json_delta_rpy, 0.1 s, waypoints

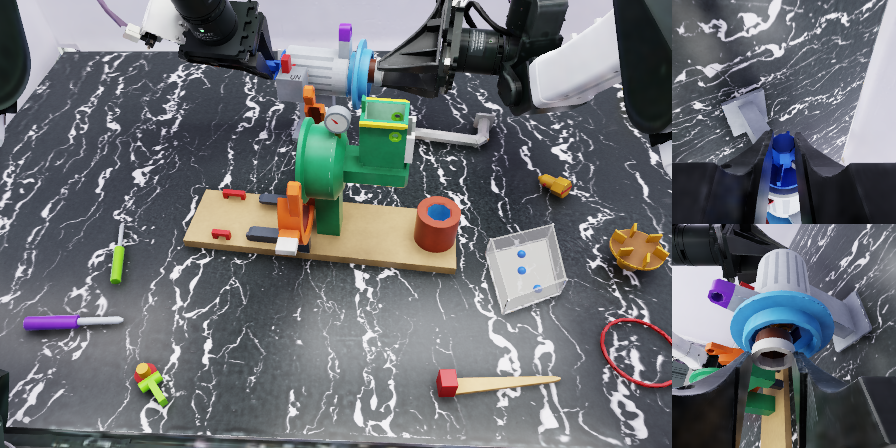R 512 -35 117, 14 99 0, 50 -7 -87, 35. L 529 143 108, 50 -7 -86, 85 -12 51, 18. Camera -104 -8 483, 67 5 -74, 6 -100 -2

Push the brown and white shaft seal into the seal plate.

{"right": {"position": {"x": 1.1, "y": 0.8, "z": -7.7}, "rotation": {"roll": -0.2, "pitch": 0.4, "yaw": -0.8}, "grip": 0.00}, "left": {"position": {"x": -1.8, "y": -2.2, "z": 0.2}, "rotation": {"roll": -0.3, "pitch": 0.4, "yaw": -0.5}, "grip": 0.00}}
